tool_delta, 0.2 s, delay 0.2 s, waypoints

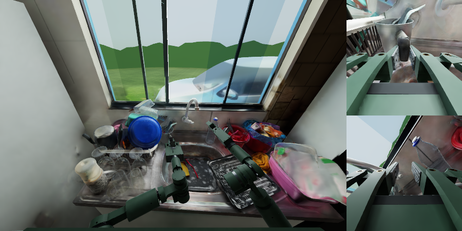R 234 418 555, -14 19 97, 62 78 -6, 32. L -16 562 564, -11 34 93, 99 0 12, 23. Base. Camera 631, 0 53 85, 100 0 0

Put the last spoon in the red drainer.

R451495518504493502501 L500500500500500500495 B500500500
